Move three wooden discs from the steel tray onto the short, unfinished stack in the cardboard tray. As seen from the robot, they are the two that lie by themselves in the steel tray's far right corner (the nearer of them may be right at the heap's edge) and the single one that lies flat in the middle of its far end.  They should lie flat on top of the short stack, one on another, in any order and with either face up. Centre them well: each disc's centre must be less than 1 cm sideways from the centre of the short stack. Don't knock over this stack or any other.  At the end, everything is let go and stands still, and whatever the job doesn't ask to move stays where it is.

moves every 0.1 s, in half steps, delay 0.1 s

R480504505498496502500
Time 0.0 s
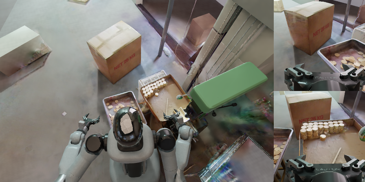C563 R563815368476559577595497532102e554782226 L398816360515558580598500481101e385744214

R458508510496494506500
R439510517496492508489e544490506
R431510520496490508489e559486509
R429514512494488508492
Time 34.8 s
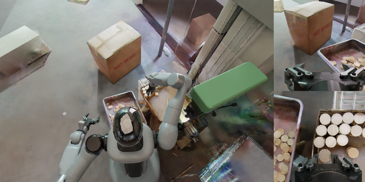C563 R527832416494600496584507553033e560690366 L398816360515558580598500481101e385744214

R530494500
R524494501e480482497
R522494501500498500500e468478498
R520494503
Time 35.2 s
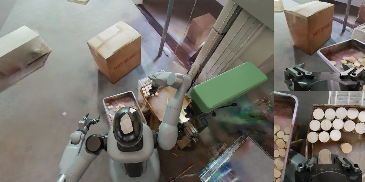C563 R531832414493600495584508554033e559687366 L398816360515558580598500481101e385744214

R518496505
R512494505
R512494503e476486499
R512494503500498502500e470486500
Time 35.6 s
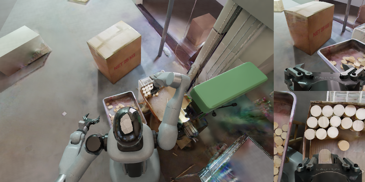C563 R534832414494600495583508555033e556686366 L398816360515558580598500481101e385744214

R514494501
R510494507
R502494508
R500494506
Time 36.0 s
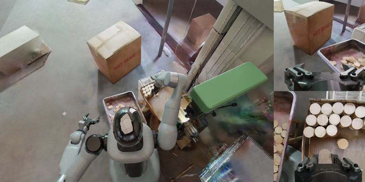C563 R536832413493600494583509555033e553685366 L398816360515558580598500481101e385744214

R500494506
R500494506
R500494506
R500496504
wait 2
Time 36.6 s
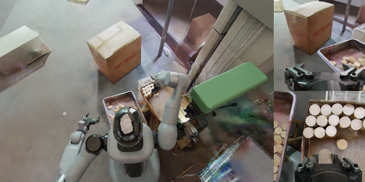C563 R536832414493600494583509555033e554685366 L398816360515558580598500481101e385744214

hold
R511508515510506501500
R522516529520512505500
R530522528522518507500
R536524530524520505500
R531530526522516503500
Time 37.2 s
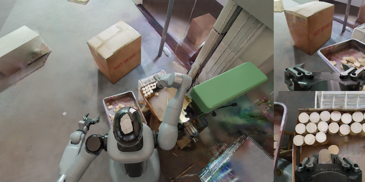C563 R541835423490599514588502547033e560686364 L398816360515558580598500481101e385744214

R523534513516512503500
R516532507510510503500
R510520499504506502500
R504518496
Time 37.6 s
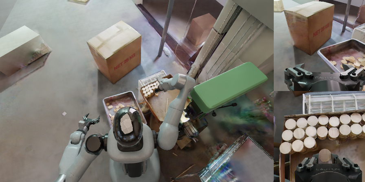C563 R545840426490597524591499541033e565689365 L398816360515558580598500481101e385744214

R502522496
R500524496
R500518498
R498514500
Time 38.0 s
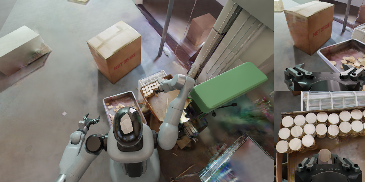C563 R545843426490597524591499541033e565692366 L398816360515558580598500481101e385744214

R498512500
R498512500
R498512498e508512502
R498512498e508512502
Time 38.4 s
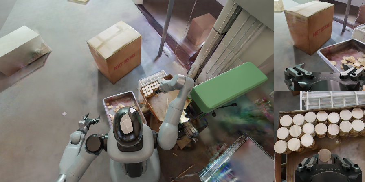C563 R546845426490597524591499541033e565693366 L398816360515558580598500481101e385744214

R498508498500500500514
R498504498500500500509
R498502498500500500505
R498502498
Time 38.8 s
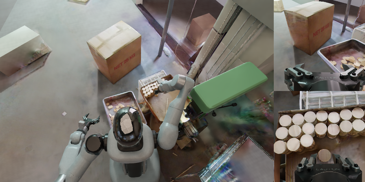C563 R546846426490596524591499540042e566694366 L398816360515558580598500481101e385744214

R498502496
R498502496
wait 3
R500490500
R500480500
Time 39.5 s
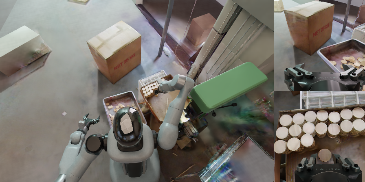C563 R545846425490597524591499541042e566693366 L398816360515558580598500481101e385744214

R496454500
R492434498
R468448494498500500500
R445472485496500498500e492482492
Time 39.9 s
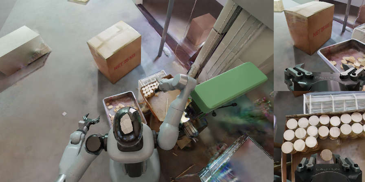C563 R543836425490597524592499540042e565687363 L398816360515558580598500481101e385744214

R433482479494500498500e490490499
R429484480
R429488482498500498500
R427492476496500498500
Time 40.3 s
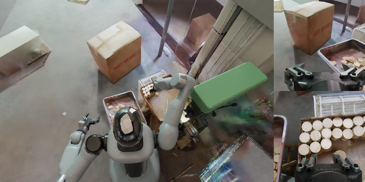C563 R529834421492598520592499539042e563685363 L398816360515558580598500481101e385744214

R455492486e502504502
R459496486e514512501
R447502479498504500500
R426504468
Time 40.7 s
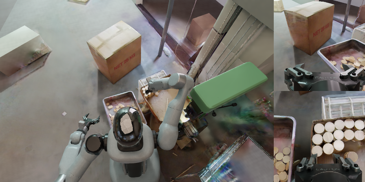C563 R518833417493598519593499538042e561686364 L398816360515558580598500481101e385744214

R457502482e508518508
R459506480498504500500e522528509
R447510473498508502500
R426510466500506502500
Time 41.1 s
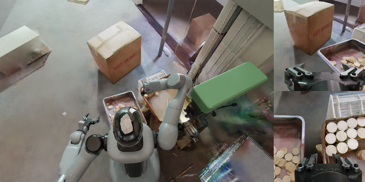C563 R510834414494598519593499536042e561690366 L398816360515558580598500481101e385744214

R459508478e515534511
R461516478498506500500e527554515
R451524475498516502500
R434526469498518502500
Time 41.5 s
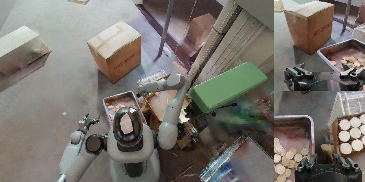C563 R498837408495598519596499528042e560699370 L398816360515558580598500481101e385744214

R442534471498524500500e491574524
R449544475498532500500e501598526
R453550474496536502500
R461548480496534500500
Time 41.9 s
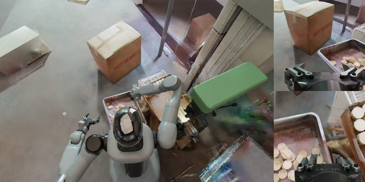C563 R488845403500598519600499507042e557714374 L398816360515558580598500481101e385744214

R469546486494534502500e508610506
R473544487494534502500e506602500
R486528497496522502500
R486522497498516502500
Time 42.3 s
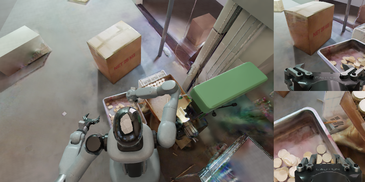C563 R483853400503599515599499486042e557732375 L398816360515558580598500481101e385744214

R490522499498518500500e502560494
R490524495498518500500e507572490
R490522495498516502500
R494512498498508500500
